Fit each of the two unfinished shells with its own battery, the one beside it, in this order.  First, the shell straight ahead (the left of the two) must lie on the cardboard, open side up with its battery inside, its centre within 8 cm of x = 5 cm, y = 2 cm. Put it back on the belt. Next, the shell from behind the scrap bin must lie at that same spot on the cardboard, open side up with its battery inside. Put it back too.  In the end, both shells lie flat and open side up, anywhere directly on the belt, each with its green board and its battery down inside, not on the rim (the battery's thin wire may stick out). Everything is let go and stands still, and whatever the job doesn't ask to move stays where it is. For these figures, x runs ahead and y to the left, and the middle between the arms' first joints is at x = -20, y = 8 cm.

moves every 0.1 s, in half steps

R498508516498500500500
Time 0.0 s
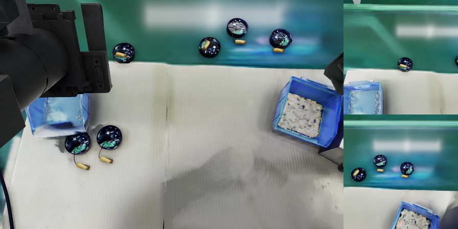C570 R567577296500566575600500499073 L465579298498566575600500502074

R495518532494498499500
R489542567488496501500
R482568595480496500500
R470594618478492500500
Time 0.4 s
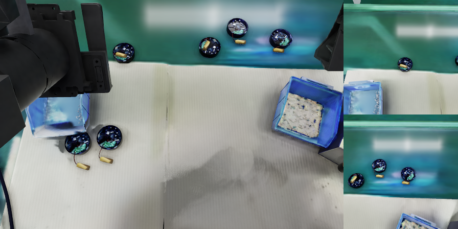C570 R566582308500569573600500501073 L465579298498566575600500502074

R461604629478490500500
R457606632484490498500
R453608632488490499500
R448608621490490499500
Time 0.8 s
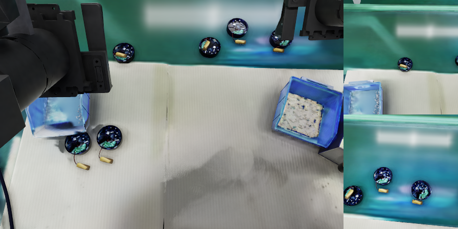C570 R559597332496573568600500506073 L465579298498566575600500502074

R447610611492492499500
R450602594494492499500
R454594580496494500500
R464576555
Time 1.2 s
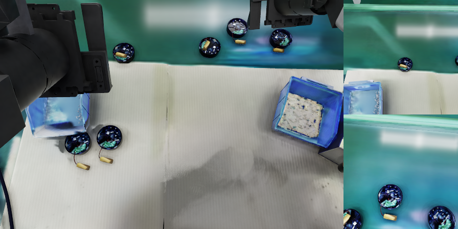C570 R552610348493573568599500511073 L465579298498566575600500502074

R472562537496496500500
R484544519
R491534509
R494532501
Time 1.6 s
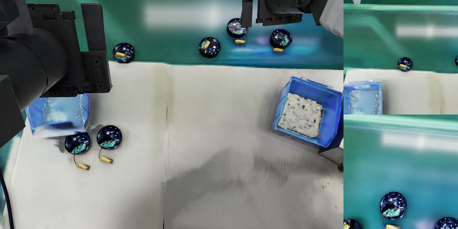C570 R550613352492573568599500512073 L465579298498566575600500502074

R494534499
R494536497494500499500
R494532497494500499500
R494522495
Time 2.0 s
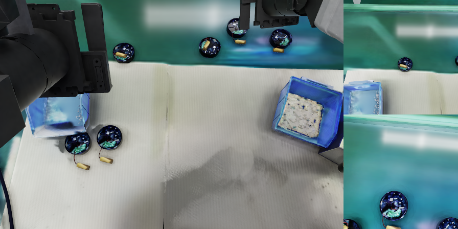C570 R549616352492574567599500512073 L465579298498566575600500502074

R496512496
R500506498
R502504498
R502504498
R502504498
R502504498
R502504498
R502504498
R502504498
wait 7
R497502510502500500500
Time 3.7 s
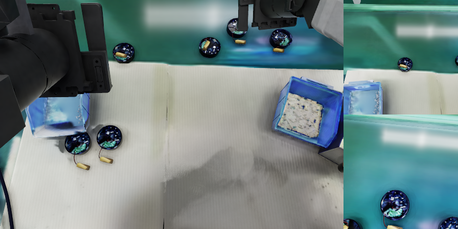C570 R549617352492574567599500512073 L465579298498566575600500502074

R494502521
R485506545508498501500
R477500566512498501500
R473502570514498501500
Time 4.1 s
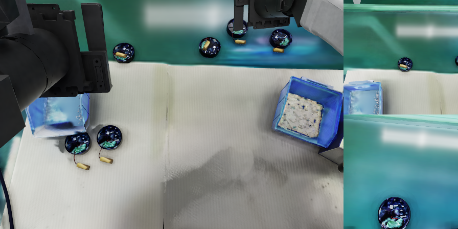C570 R548622357492574567599500512073 L465579298498566575600500502074

R471506567514498501500
R477518546508498501500
R485526529502498500500
R490526515498500500500
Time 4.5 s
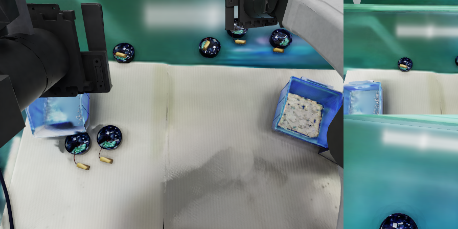C570 R545629363491574567599500513073 L465579298498566575600500502074

R493520511500500500500
R495508510500500500500
R493500509
R493492511
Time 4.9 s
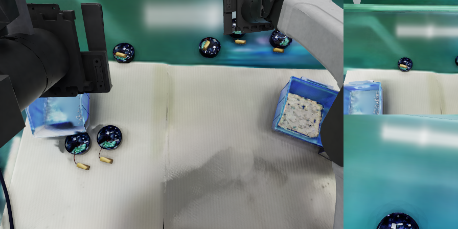C570 R546633362492575565599500513073 L465579298498566575600500502074

R493492509
R493492509
R493492509
R493492509
R493492509
R493492509
R493492507
R495492506
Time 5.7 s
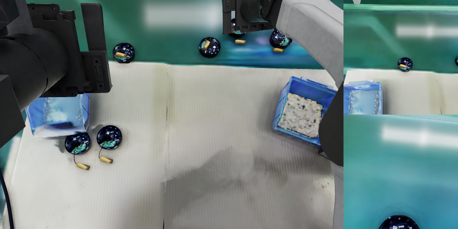C570 R545633363492575566599500513073 L465579298498566575600500502074

R498492504
R500492504
R502494502
R502496502
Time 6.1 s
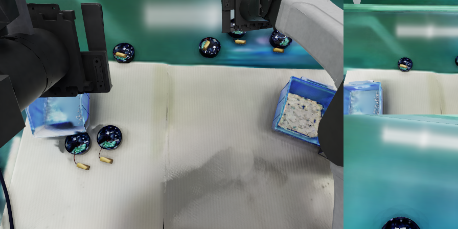C570 R544633364492574566599500513073 L465579298498566575600500502074

hold
hold
R502498500500500500472
R502498500500500500472
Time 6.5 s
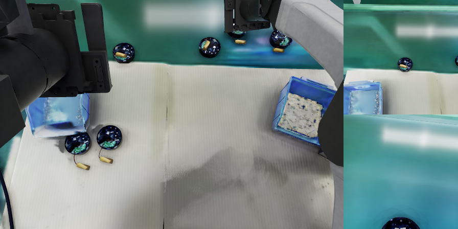C570 R544633364492574566599500513057 L465579298498566575600500502074

R502498500500500500485
R502500500500500500493
R502498500500500500493
R500500498500500500493
R500468504506500501490
R501438508510500501490
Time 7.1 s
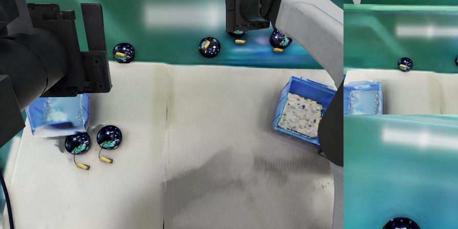C570 R544632364491574567599500513053 L465579298498566575600500502074

R497406508518498504490
R495374508522498504490
R483366486522492502490
R471368465522486502490
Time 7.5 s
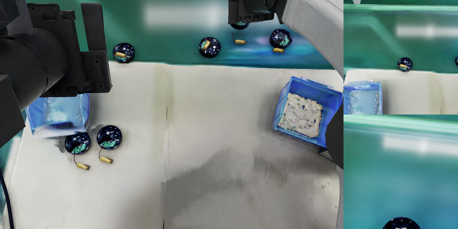C570 R544622364491570571599500513053 L465579298498566575600500502074

R453404427512474501490
R436444397504466498490
R427478364498456496490
R425490342496450496490
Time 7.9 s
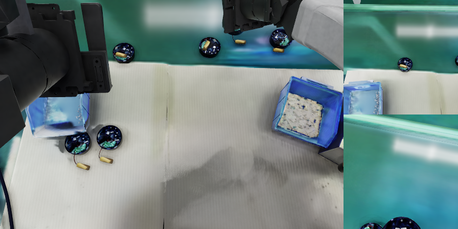C570 R536616349481569570596499527053 L465579298498566575600500502074

R433486324500448496490
R442478317506446497490
R452476312510446499490
R461480311512446499490
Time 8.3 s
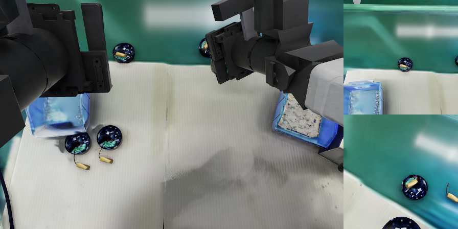C570 R528615320466569564587497549053 L465579298498566575600500502074

R472494322512450501490
R478504333514452501490
R486520360510460501490
R492530381506466499490
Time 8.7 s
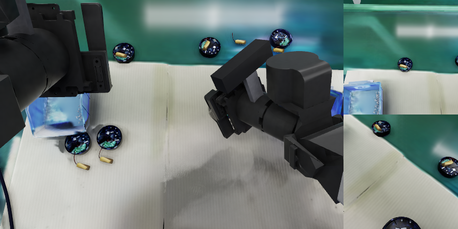C570 R525616295453565559575495566053 L465579298498566575600500502074

R496548415494476495490
R500564438487482493490
R502568456483488492490
R504578458479490492490
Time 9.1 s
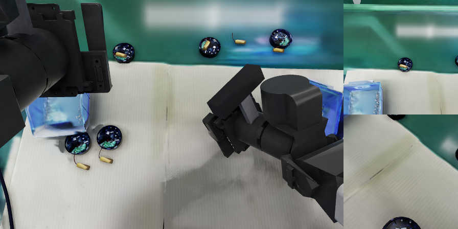C570 R525624289451570553571497570053 L465579298498566575600500502074

R506566462481490492490
R503546466486492495490
R501526472492492497490
R501520474496492500490
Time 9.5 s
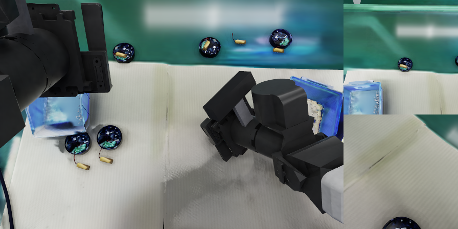C570 R525629287452573548570499571053 L465579298498566575600500502074

R501518474496492500490
R501518474496494500490
R503518474496494500490
R503518474494494499490
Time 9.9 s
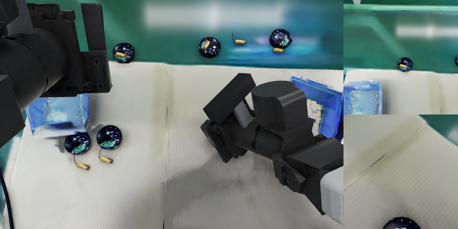C570 R526630286452574547570499572053 L465579298498566575600500502074

R500512480496494500490
R499502490
R499502492
hold
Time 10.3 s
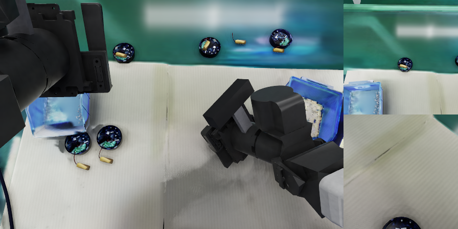C570 R526631284451575545568500573053 L465579298498566575600500502074

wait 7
R500496502
hold
hold
hold
hold
hold
R500498502500500500521
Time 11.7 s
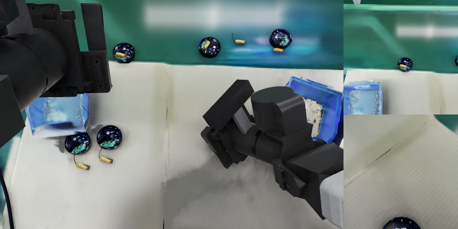C570 R525631284451574545568500573055 L465579298498566575600500502074

R500498502500500500521
R500498502500500500516
hold
hold
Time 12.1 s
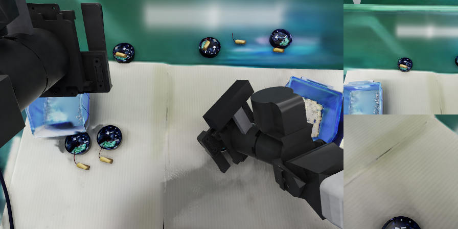C570 R525631284451575545568500573074 L465579298498566575600500502074

R500498504
R500498504
R497476510508500503500
R494454516516500506500
R494426523523502508500
R495412530527502511500
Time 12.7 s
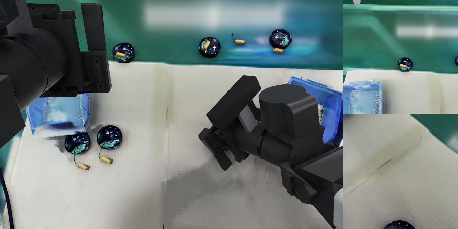C570 R525624285449569551568497573074 L465579298498566575600500502074

R505430553518502506500
R514448578508502501500
R531480614496500496500
R547510633487500491500
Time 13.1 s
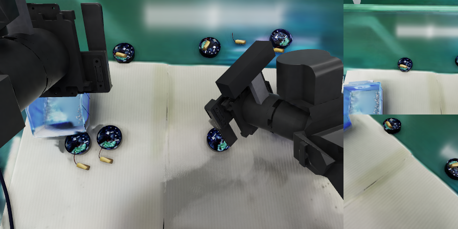C570 R527615298449568553570496572074 L465579298498566575600500502074

R568524647485498492465
R581518657490496497465
R597508658498494500480
R605506651502494502500
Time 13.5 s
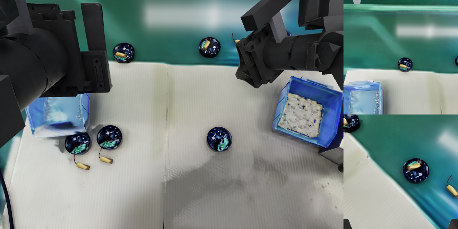C570 R542617323452573548572501569038 L465578298498566575600500502074

R604510627504492502500
R602516609506492505500
R579518576506492503500
R559520554506494503500
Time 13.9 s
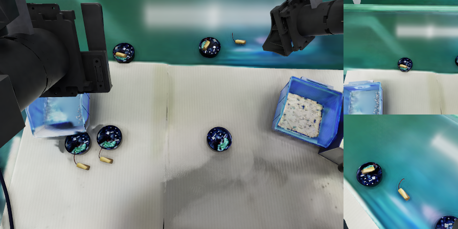C570 R558617339451571550572502569039 L465578298498566575600500502074

R513518533504490500500
R477516526506486501500
R474520516504488500500
R479522510500492500500
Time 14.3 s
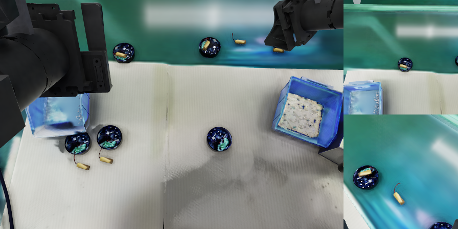C570 R558616341448570550569500572039 L465578298498566575600500502074

R493524511
R501524512
R503524512
R503526512
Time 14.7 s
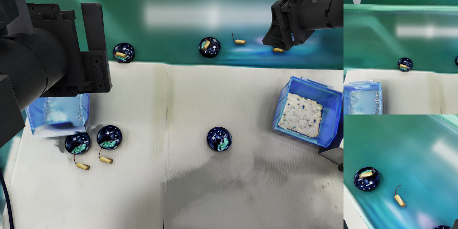C570 R557617342448570549569500572039 L465578298498566575600500502074

R501524508
R502514504
R502502504
R502496504
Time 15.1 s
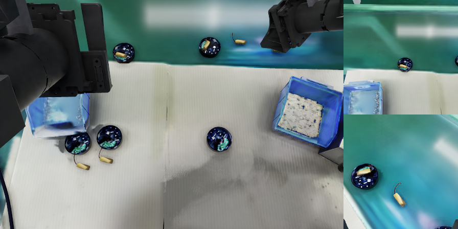C570 R557619342448570548568501573039 L465578298498566575600500502074

R500496502
hold
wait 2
R493502507
R486506515502500500500
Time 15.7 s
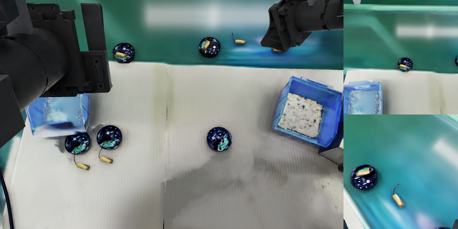C570 R557619344448569549568500573039 L465578298498566575600500502074

R471514529504500500500
R456526534504500500500
R446536535
R446540533498504500500
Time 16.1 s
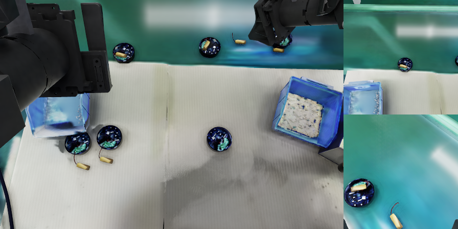C570 R549621350446566551566495575039 L465578298498566575600500502074

R459538526498506500500
R474534518496508500500
R491528507494510499500
R502522504494510499500
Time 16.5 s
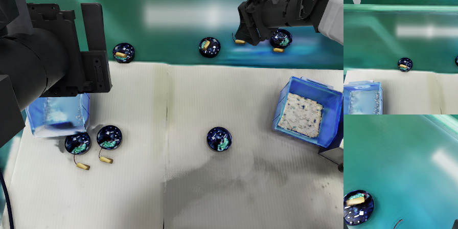C570 R544625353445566552566495575039 L465578298498566575600500502074

R506516501494508499500
R504514498494506499500
R504512498494506499500
R504512498494506499500
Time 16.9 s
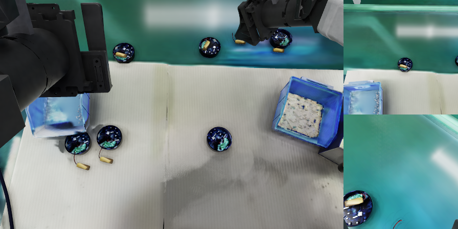C570 R544626354446566552566496575039 L465578298498566575600500502074

R504512498494506497500
R504512496496504498500
R502510496
R500506496
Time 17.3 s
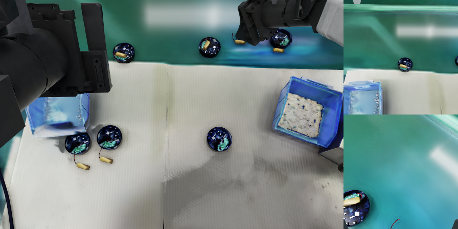C570 R545626354447567553568496573039 L465578298498566575600500502074

R498506496
R498504496
R498504496
R498504496
R498504496
R500504496
R498504496
R500504496
R500504496
R500504496
R500504496
R500504496
R500504496
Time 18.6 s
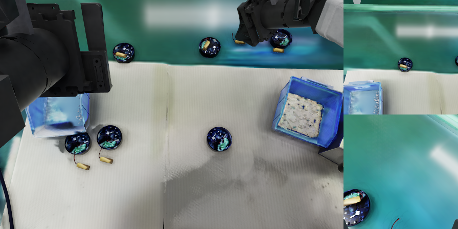C570 R545627354448567552568496573039 L465578298498566575600500502074

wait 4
R500502500498500502500
R500508500
R500510500
R500516500496500502500
R500522498
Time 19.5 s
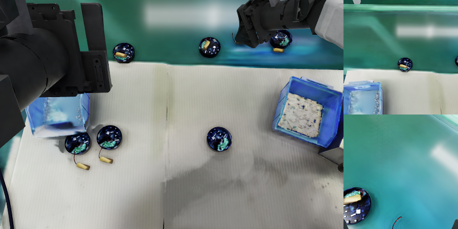C570 R545628353448568551568497573039 L465578298498566575600500502074

R500520500
R500520498496500502500
R500520498
R500520498496500502500
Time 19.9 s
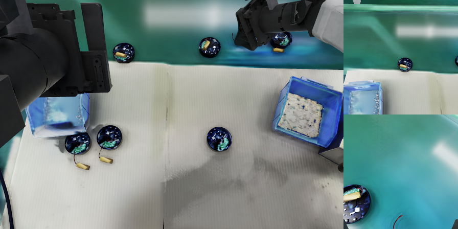C570 R545631352448569550568498573039 L465578298498566575600500502074

R500522498
R500522498496500502500
R500520500
R500520500496500502500
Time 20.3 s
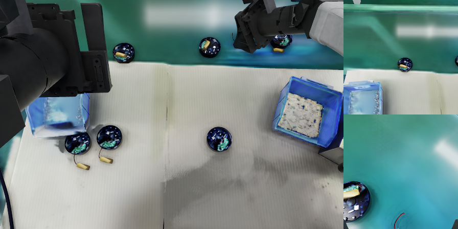C570 R545633352448570549568500573039 L465578298498566575600500502074

R500522498
R500500500500500500500
hold
R500498500
R502498500
R502496498
R502496500
R502496500500500500461
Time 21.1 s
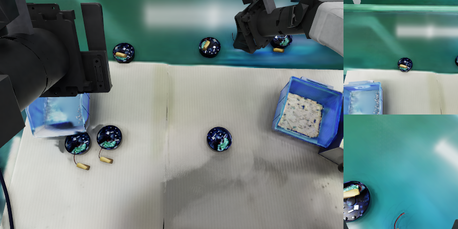C570 R545633352448570549568500573032 L465578298498566575600500502074

R502496500500500500461
R502494500500500500476
R502496500500500500492
R502496500500500500492
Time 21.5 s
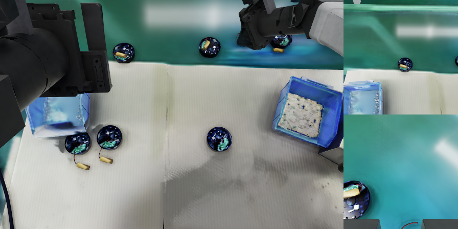C570 R545633352448570549568500573008 L465578298498566575600500502074

R502496500500500500492
R502496500
R500496500
R500496500
R502496500
R500496500
R500496500
R500496502
R502496502
R502496502
R500496502
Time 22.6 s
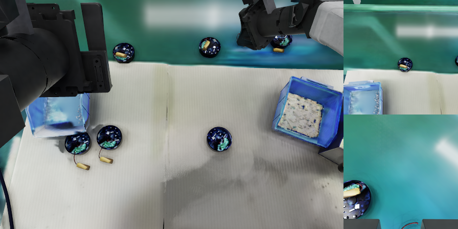C570 R545633351448570548568500573008 L465578298498566575600500502074

R500496502
R499466508508500501492
R499436512514500501492
R495400512520502500492
R491368513526504501492
R467362485518518500492
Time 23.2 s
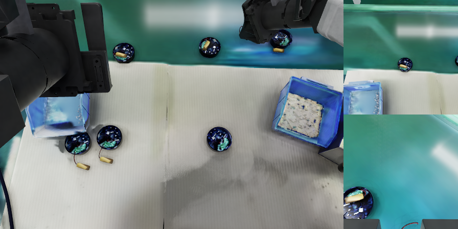C570 R545624352448568552569496572008 L465578298498566575600500502074

R440382452506530501492
R411430405488550503492
R398466373478566504492
R411490342475586506492
